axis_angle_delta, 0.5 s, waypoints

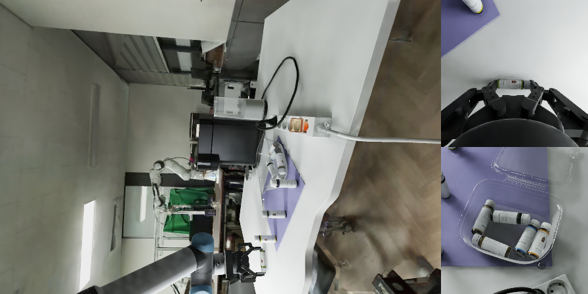R 500 301 19, 5 -3 -100, -83 56 -5, 75. Camera -27 -500 283, 87 48 -9, -6 -8 -99

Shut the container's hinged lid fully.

position: -0.1 0.0 0.1; rotation: -0.89 0.45 -0.01 0.1; gripper: 8.5
